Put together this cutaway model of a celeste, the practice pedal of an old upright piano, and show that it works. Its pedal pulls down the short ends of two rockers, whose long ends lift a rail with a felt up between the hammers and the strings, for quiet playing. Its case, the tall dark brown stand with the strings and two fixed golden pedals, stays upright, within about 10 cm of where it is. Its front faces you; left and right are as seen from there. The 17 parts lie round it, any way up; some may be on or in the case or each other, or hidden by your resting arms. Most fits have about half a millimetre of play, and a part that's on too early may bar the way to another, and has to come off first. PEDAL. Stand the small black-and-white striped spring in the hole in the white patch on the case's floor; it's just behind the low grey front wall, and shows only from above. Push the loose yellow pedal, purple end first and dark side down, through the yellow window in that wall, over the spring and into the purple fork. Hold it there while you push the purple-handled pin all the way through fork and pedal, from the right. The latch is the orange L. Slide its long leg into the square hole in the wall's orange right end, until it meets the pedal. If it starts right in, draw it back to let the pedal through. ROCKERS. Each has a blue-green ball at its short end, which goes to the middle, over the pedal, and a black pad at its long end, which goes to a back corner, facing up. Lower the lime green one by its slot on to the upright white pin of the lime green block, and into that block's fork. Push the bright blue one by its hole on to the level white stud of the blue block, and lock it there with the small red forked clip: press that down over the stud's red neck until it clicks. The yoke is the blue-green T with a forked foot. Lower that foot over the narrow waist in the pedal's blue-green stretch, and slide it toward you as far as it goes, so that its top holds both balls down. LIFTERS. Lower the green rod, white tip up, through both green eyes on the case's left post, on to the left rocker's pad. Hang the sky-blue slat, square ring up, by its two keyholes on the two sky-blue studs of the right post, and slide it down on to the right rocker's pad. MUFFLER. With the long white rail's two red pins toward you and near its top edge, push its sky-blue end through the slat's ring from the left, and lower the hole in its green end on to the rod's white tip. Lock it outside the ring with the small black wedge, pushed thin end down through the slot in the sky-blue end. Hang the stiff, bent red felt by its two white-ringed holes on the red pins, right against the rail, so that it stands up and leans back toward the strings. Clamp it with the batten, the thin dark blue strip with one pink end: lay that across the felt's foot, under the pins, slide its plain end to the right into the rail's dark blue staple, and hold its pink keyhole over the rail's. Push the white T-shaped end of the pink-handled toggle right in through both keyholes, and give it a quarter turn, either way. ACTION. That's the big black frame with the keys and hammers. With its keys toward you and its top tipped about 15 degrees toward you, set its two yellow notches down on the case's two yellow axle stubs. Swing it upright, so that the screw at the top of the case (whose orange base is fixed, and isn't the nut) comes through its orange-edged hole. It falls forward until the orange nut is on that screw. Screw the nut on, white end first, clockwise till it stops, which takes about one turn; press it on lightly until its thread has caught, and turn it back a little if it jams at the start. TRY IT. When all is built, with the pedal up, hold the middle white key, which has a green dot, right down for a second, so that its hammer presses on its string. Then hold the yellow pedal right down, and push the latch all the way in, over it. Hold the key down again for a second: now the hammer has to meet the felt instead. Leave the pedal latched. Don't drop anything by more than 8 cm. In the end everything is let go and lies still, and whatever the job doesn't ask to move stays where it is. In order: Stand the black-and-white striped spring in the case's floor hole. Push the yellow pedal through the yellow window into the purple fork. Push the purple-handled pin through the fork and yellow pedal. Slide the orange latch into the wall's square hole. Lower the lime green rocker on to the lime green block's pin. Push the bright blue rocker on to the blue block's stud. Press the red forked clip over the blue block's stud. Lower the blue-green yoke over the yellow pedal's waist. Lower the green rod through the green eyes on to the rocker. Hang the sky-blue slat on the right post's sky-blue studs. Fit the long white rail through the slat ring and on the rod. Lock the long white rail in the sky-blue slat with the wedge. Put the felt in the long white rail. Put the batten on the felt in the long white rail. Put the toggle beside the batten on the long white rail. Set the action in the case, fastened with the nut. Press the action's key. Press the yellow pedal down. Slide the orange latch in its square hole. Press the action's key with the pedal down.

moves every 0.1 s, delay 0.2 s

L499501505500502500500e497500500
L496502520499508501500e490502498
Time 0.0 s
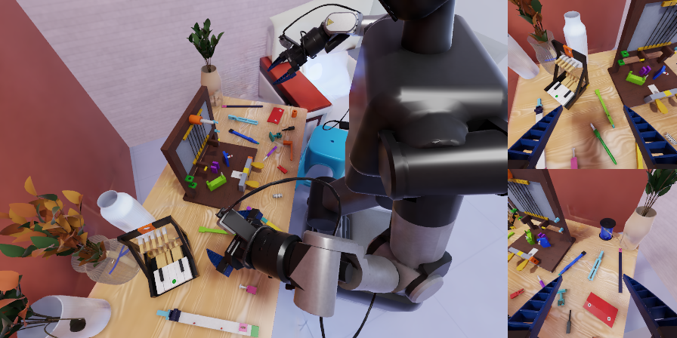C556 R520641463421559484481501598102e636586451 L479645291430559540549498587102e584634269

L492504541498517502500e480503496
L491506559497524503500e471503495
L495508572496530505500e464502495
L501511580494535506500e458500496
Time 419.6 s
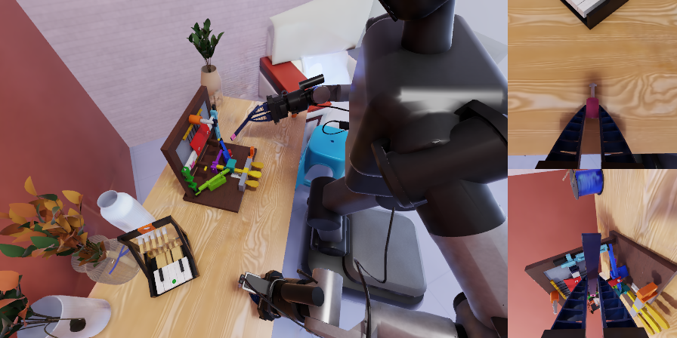C556 R495660419406533492534592479015e628624421 L500697261445582516527499596019e594606238

R503494493e504498497
R501499498
hold
hold
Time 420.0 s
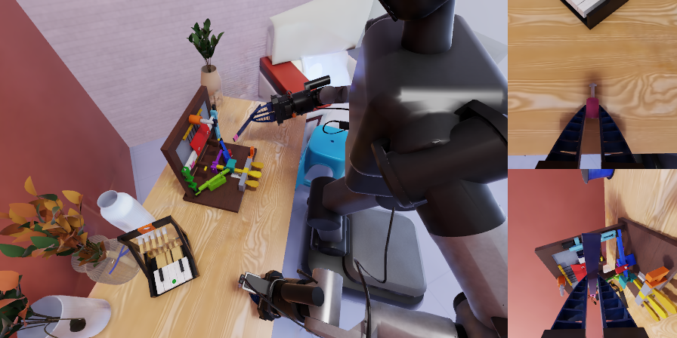C556 R498653411404526488528594480015e632622419 L500697261445582516527499596019e594606238

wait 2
R496500496499500501490e497502499
R486498486498498504490e488507504
R473496473497496507490e475512510
R464495462496493509490e462515516
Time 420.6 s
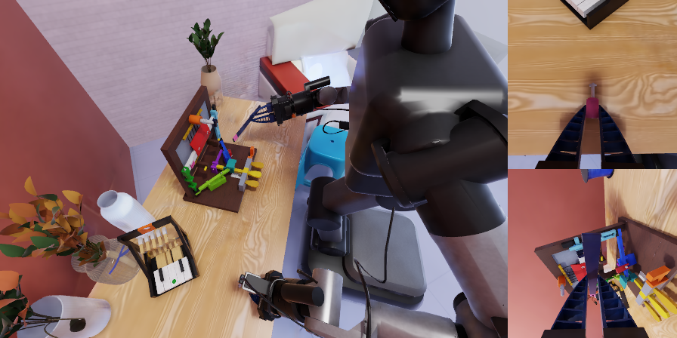C556 R496652409404524488526594479015e630623419 L500697261445582516527499596019e594606238

R459496453497492510490e452516519
R457499451500492509490e444514519
R459500450503491509490e439509518
R461502459506493508490e438503518
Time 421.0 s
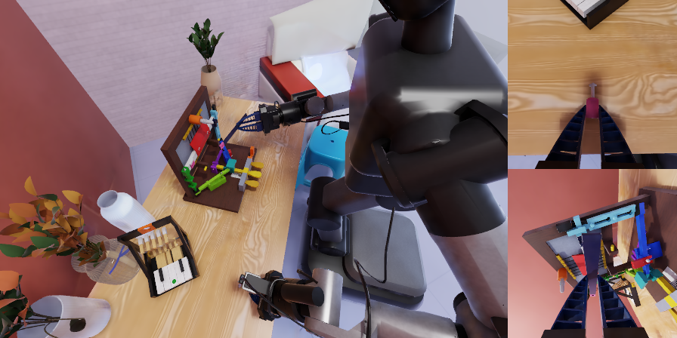C556 R484651397403513481517596476015e618628424 L500696261445582516527499596019e594606238

R465505468510494508490e440498516
R469505478512496508490e445493513
R473503489513498507490e453491511
R478501495511499505490e465491508
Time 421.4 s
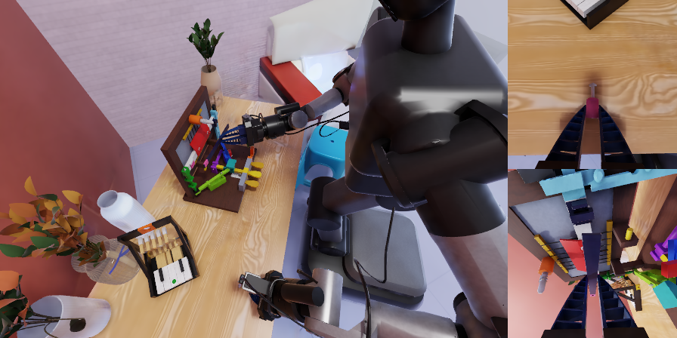C556 R468652380404503473506599487015e593629431 L500696261445582516527499596019e594606238

R486500499507499504490e478493504
R494499500503499502490e491497502
R498500501
hold
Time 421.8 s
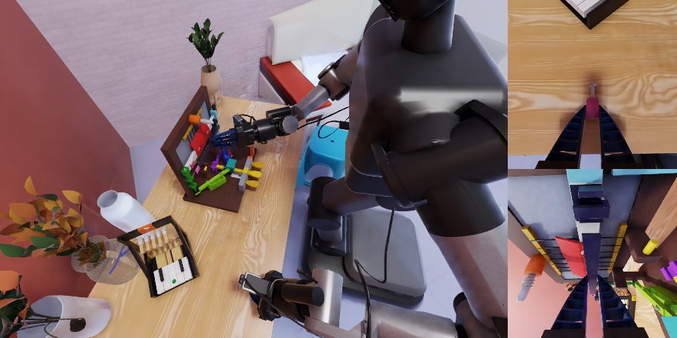C556 R461653378404500471500600499015e580627434 L500696261445582516527499596019e594606238

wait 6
R498500500
R496500500500500499490
R495500500
R496499500
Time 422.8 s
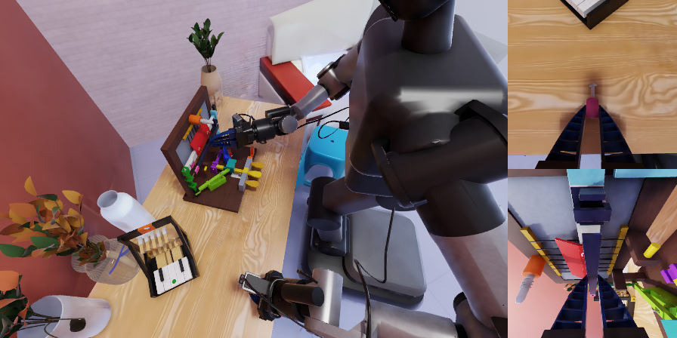C556 R460653378404500471500600500015e579626434 L500696261445582516527499596019e594606238

R496500500499499499490
R496501500
R496501500
R497501499
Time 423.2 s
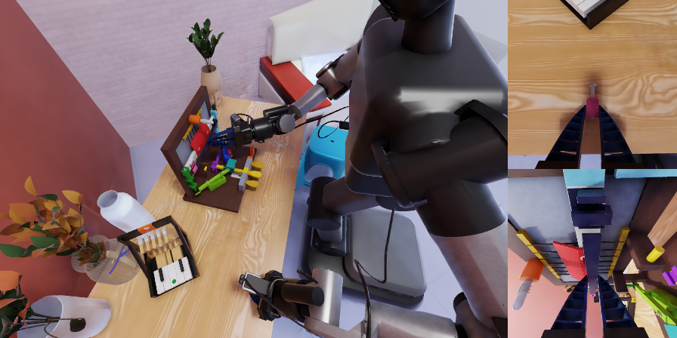C556 R458653379404501471501600499015e578626434 L500696261445582516527499596019e594606238

R497500499
R497500499
R497500499
R497501499
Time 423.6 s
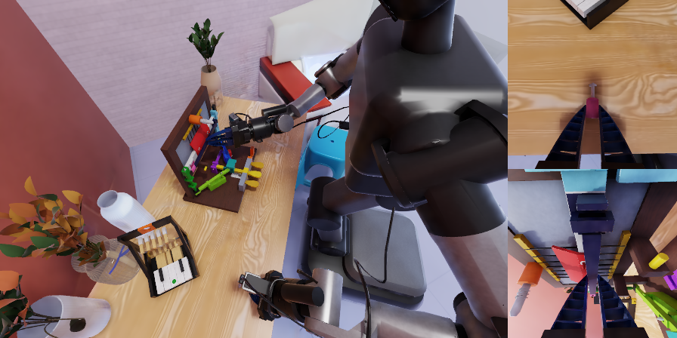C556 R456653379404501471501600499015e577626434 L500696261445582516527499596019e594606238

R496501499
R498500499
hold
hold
